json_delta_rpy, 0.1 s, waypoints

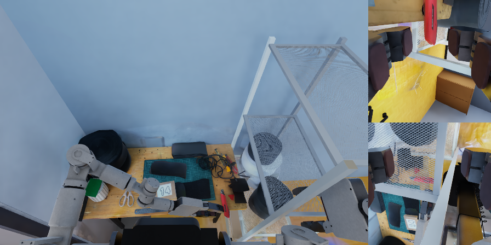R 172 -503 416, 27 1 -96, -96 -1 -27, 101. L 259 -239 41, 2 -86 -51, 3 -51 86, 63. Camera -45 -36 1195, 64 -1 -77, -1 -100 1

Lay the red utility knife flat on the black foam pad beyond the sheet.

{"right": {"position": {"x": 2.4, "y": -0.1, "z": 2.6}, "rotation": {"roll": 0.0, "pitch": -0.1, "yaw": -0.1}}, "left": {"position": {"x": -5.1, "y": -9.9, "z": -10.0}, "rotation": {"roll": -3.9, "pitch": -0.6, "yaw": 0.0}}}
